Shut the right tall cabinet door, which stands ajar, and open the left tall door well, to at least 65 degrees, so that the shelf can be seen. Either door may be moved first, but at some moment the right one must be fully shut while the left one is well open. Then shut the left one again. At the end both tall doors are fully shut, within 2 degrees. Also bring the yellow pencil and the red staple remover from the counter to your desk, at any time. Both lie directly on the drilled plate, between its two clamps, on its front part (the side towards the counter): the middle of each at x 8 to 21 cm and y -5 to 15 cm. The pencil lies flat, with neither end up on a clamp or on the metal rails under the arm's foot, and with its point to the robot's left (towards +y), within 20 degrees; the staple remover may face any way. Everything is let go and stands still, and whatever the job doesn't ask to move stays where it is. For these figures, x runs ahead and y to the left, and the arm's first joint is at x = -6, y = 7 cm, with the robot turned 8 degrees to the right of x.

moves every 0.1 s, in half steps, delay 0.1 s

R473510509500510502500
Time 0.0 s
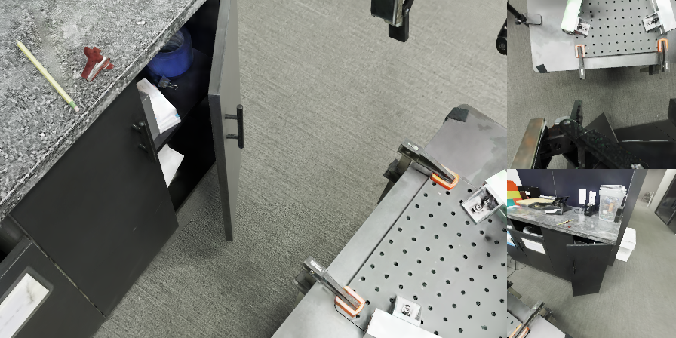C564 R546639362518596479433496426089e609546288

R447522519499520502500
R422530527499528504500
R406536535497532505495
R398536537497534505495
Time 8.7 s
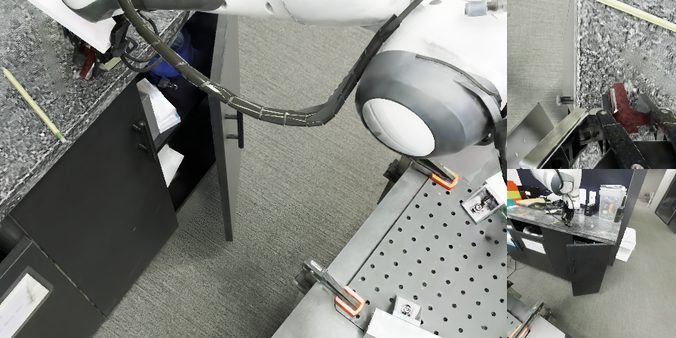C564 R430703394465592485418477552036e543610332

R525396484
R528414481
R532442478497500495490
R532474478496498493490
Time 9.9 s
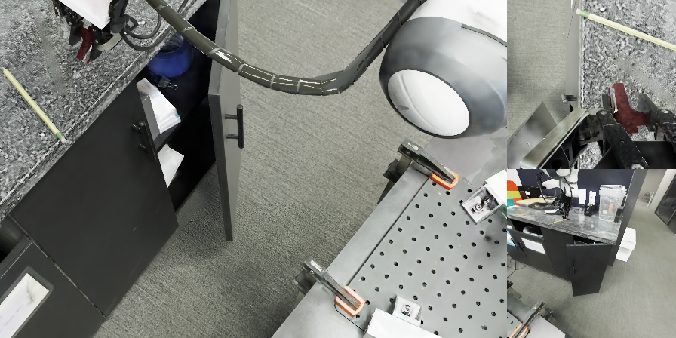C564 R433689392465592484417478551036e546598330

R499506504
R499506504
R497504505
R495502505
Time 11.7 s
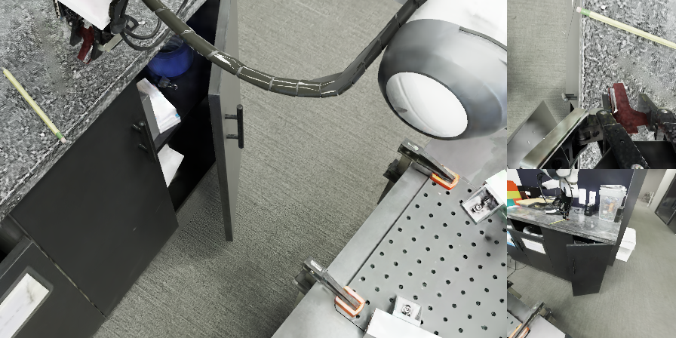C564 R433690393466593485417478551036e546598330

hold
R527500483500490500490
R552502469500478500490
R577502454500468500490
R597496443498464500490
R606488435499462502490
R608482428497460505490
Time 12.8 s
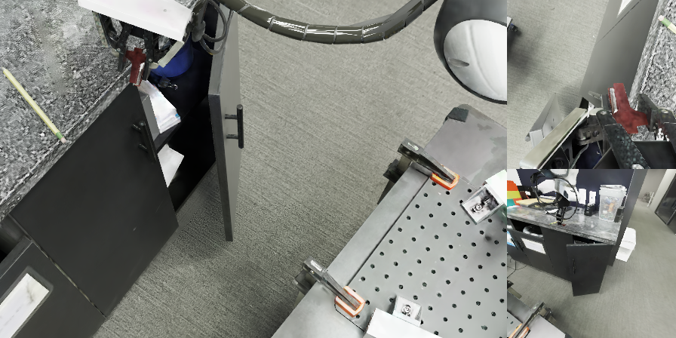C564 R453693383474593475405479522036e554583328

R612486419499460504490
R610486421499460504490
R613486423501458504490
R613486425501458504490
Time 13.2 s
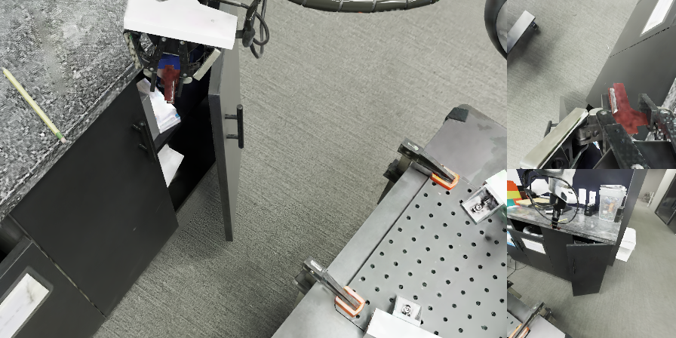C564 R464693376478593470402479506036e559576326

R613486425501458504490
R615486424502458501490
R615486424502456501490
R615486424502456501490
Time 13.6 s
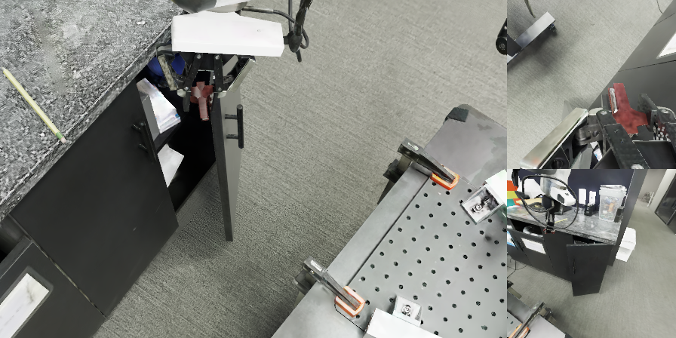C564 R479693367484593466403478486036e565568323

R615486424500456502490
R618486426500456502490
R618486428500456502490
R618484428500456502490
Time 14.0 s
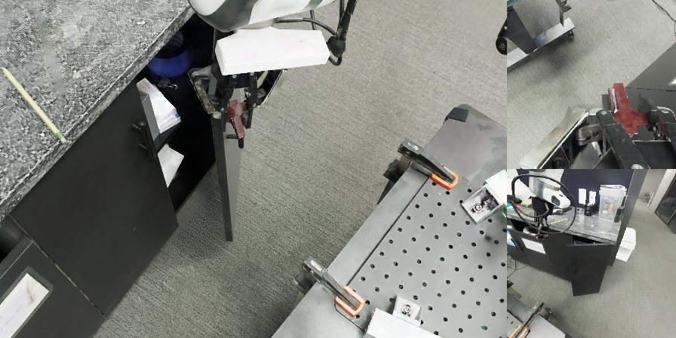C564 R492694360491592463408478468036e571563319

R616484428500456502490
R616484426500456502490
R616484428502456501490
R616486428502456501490
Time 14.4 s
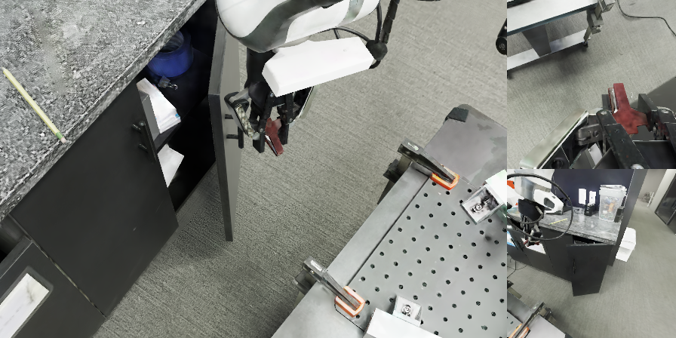C564 R505694352498592461416478451036e576558315

R615486431502456501490
R615486431501456504490
R615486433501456504490
R616486435503456503490
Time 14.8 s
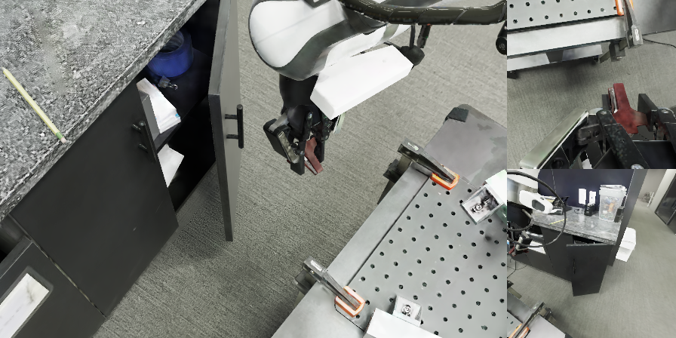C564 R518694344506592461427478436036e582554310

R614488435503456503490
R614488435503456503490
R612490436505456503490
R587490452505468505490
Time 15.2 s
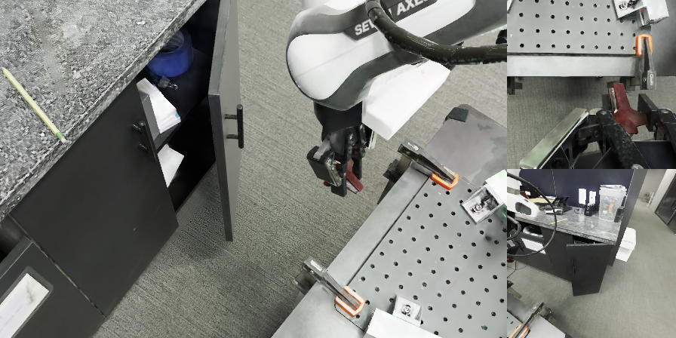C564 R532694337513591462440477423036e588550304

R585496452505470505490
R589502453505468505490
R598510447505464505490
R584508455505470505490
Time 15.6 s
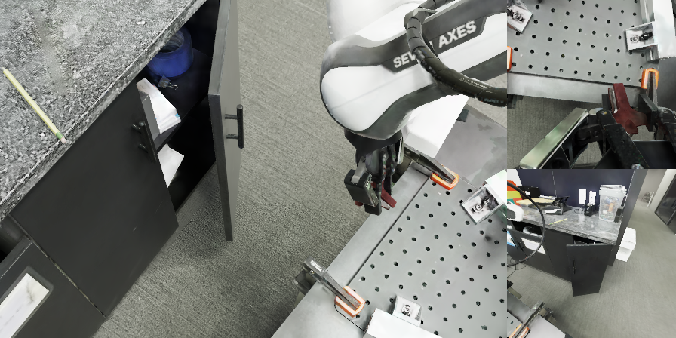C564 R542695330518591463451476416036e593548299

R582516455506474507490
R582524455508474506490
R587534450508474506490
R574528457507478504490
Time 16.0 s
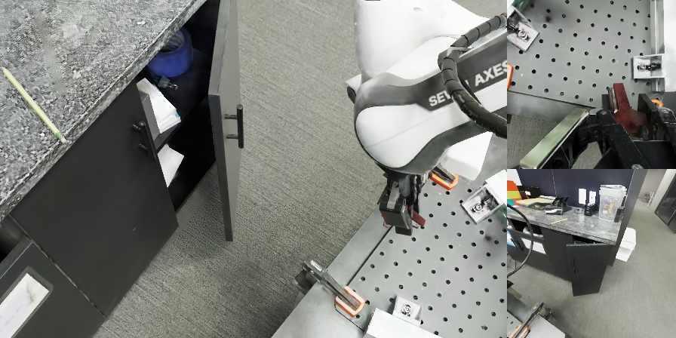C564 R551697325521591465459476412036e596547296

R568538459505484505490
R564548460505488505490
R568558457505488505490
R556550461503490505490
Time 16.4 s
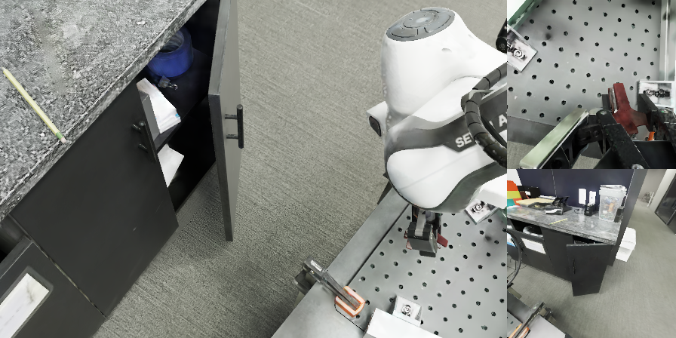C564 R561704319523592467464477410036e597547295

R551560463503492503490
R547570464503492503490
R537568468501494504490
R532560470499494502490
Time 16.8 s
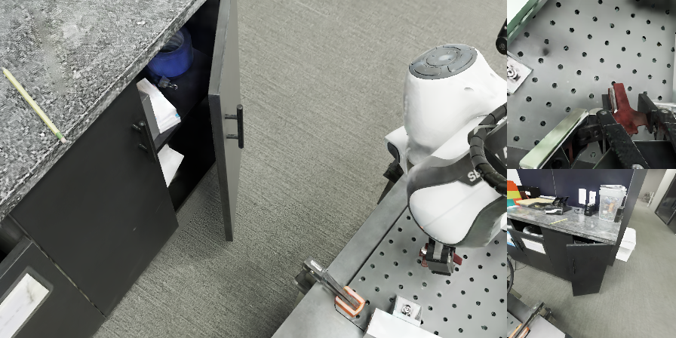C564 R567712316523592469465478409036e594548298

R521544478499494502490
R514532482499494504490
R509518487501494504516
R506508490501494504516
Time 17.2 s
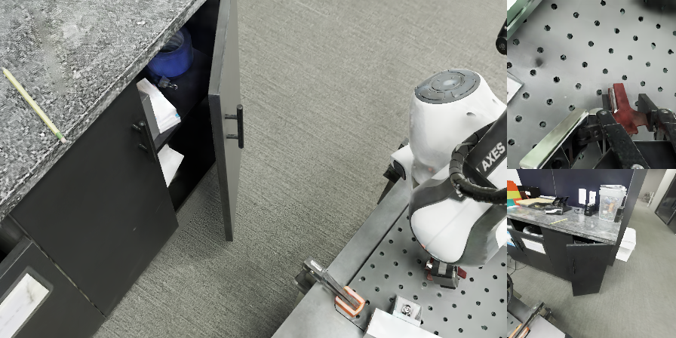C564 R570720313523592469465478409036e586551305

R504502491501494504516
R502500493501494504511
R502498493501494504500
R502498491501494504500
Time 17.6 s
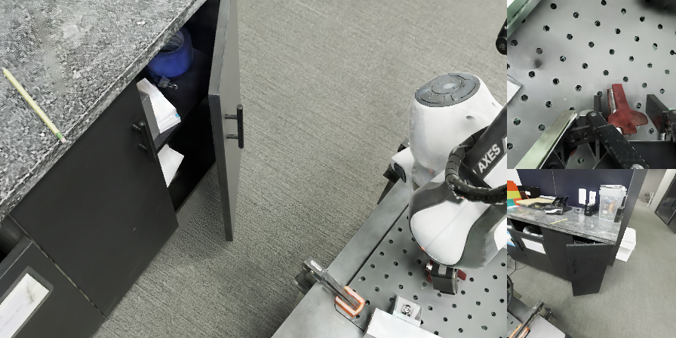C564 R570721313523592469465478409052e585552306

R504498493501494504500
R506498492
R507498494
R505498497
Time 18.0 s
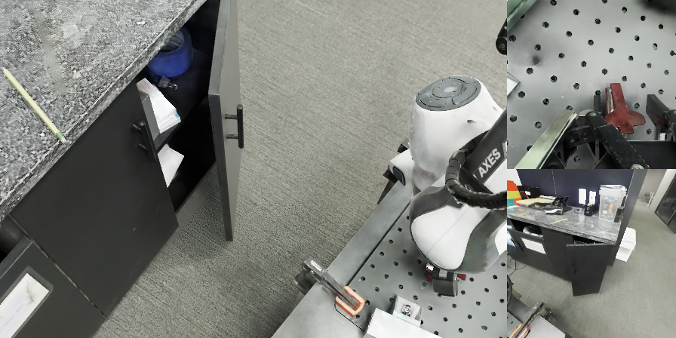C564 R570721312523592469468477408053e585552306

R502496500
R500496502
R487456515502500501500
R474416529504500501500
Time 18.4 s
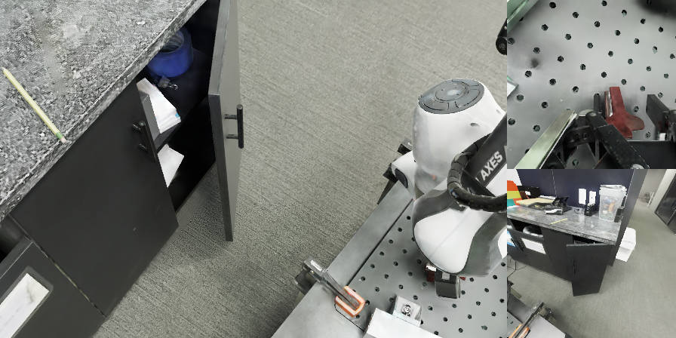C564 R571721312523592469469477408053e586551304

R455386544514502499500
R440368556526504498500
R433364562536504497500
R430368558542504496500
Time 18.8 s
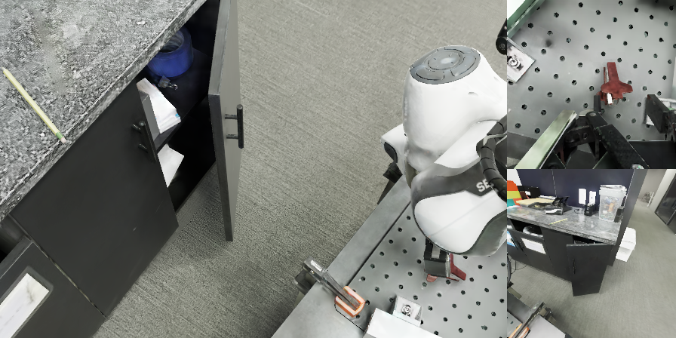C564 R563708318521595475469482407053e597547293

R454406540532504494500
R479442524519504493500
R499474513508504492500
R506490509504504491500
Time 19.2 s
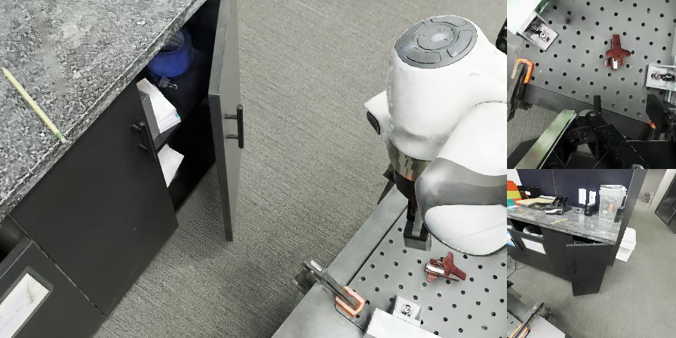C564 R555695323520597489469496405053e609546280

R506496507502504491500
R506496507502504491500
R501496506502502493500
R499498504
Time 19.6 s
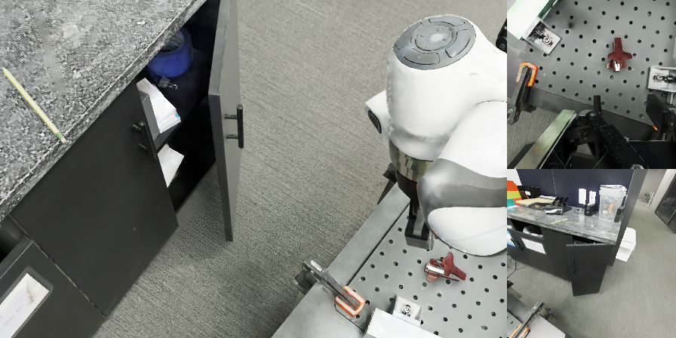C564 R556694323522597490468498405053e610546280

R497500503
hold
hold
hold
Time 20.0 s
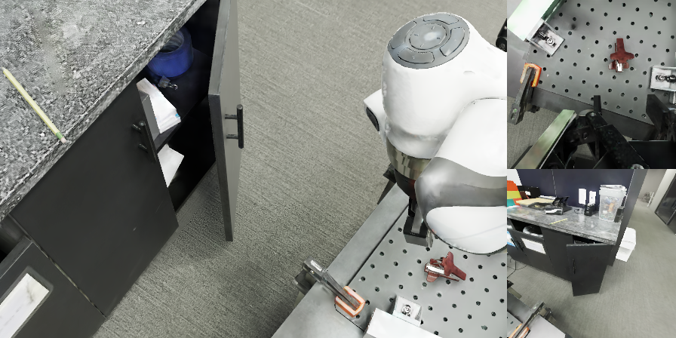C564 R556693324523597491467499406053e610546280

hold
hold
hold
hold
